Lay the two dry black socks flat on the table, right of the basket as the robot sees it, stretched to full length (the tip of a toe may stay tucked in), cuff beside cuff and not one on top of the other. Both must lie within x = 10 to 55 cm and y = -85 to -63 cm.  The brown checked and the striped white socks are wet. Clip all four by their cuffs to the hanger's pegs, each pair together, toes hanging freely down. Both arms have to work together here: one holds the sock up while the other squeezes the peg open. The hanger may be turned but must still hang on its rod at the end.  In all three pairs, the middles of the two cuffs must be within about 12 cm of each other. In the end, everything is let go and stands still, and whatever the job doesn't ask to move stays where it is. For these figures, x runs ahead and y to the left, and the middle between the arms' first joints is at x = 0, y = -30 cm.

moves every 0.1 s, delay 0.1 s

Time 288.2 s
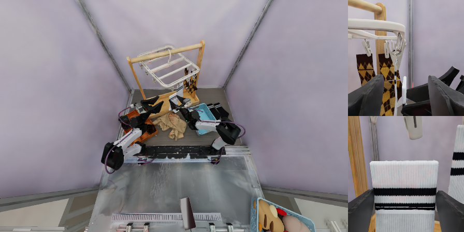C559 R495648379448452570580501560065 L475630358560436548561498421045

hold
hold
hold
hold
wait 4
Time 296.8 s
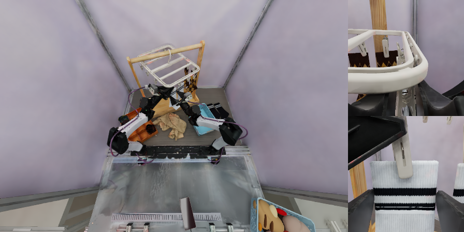C559 R496639384446449567578501563065 L495621379568451554562499421018

R494519501497498496500
R494519501497499496500
R494519501497499496500
R494519501497499496500
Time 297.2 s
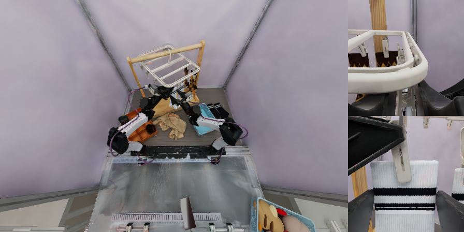C559 R496639383446449567577501563065 L495621379568451554562499421018

R495518502497499496500
R494518503496499495500
R494518504496499495500
R494517504496499495500
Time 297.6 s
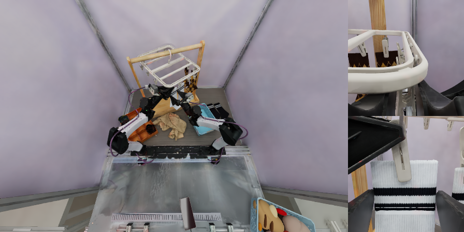C559 R496639383446448566577501564065 L495621379568451554562499421018

R494517504496500495500
R494516504496500496500
R495515504496500496500
R496513504496500496500
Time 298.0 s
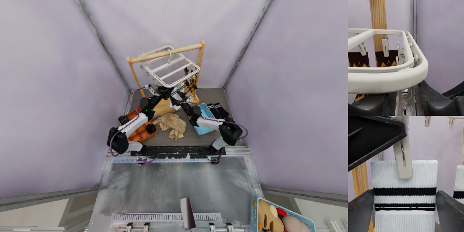C559 R496640383445449566577501564065 L495622379568451555562498421018

R497510503497500497500
R498507503498501498500
R499505502
R499504502
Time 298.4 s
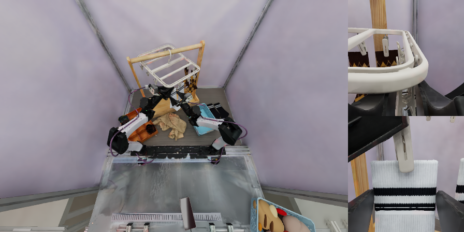C559 R495642384444451567577500564065 L495622379568451555562498421018

hold
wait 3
R500496500
R500493500
R500490500
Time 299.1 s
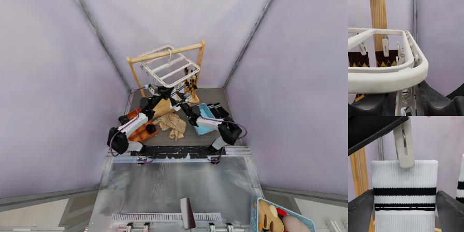C559 R495643384444453568577500564065 L495622379568451555562498421018

R500487500
R501485499
R501482499
R502480498503500503500
